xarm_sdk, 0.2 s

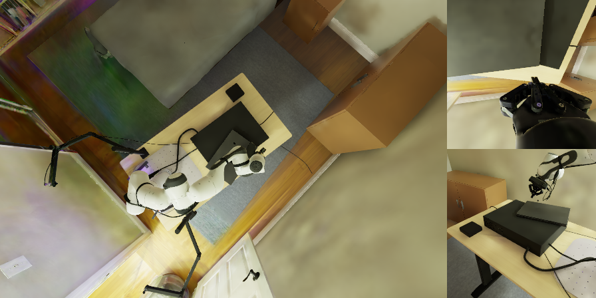R 260 762 51, -9 36 -93, -25 89 37, 0. Camera 194 489 1452, -8 6 -99, 60 80 0
arm.set_servo_cartesian([260.2, 761.6, 50.9, 158.4, 0.6, -164.5])
arm.set_gripper_position(0)

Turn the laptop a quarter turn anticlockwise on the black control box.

arm.set_servo_cartesian([242.8, 753.6, 24.0, 159.8, 0.0, -164.0])
